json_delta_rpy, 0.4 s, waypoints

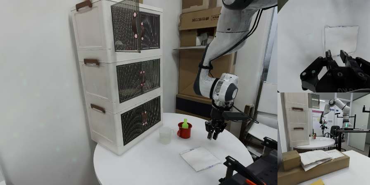R 458 -172 110, 3 20 -98, 16 97 20, 33. Camera -8 498 606, 85 -44 -29, -47 -88 -5

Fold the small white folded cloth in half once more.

{"arm": {"position": {"x": 5.6, "y": -4.4, "z": -24.4}, "rotation": {"roll": 0.0, "pitch": -0.5, "yaw": 0.0}, "grip": 0.37}}
